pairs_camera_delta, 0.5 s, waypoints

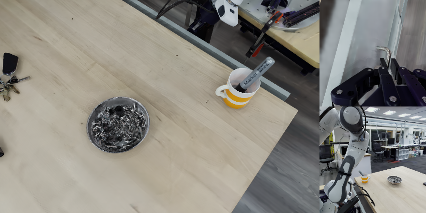R 91 -254 875, -59 42 69, 44 -54 71, 15. Camera 548, -1 -46 -89

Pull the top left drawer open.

position x=+6 y=-5 z=+2 rotation rx=+0.7 ry=+1.2 rz=-0.1 grip=+1
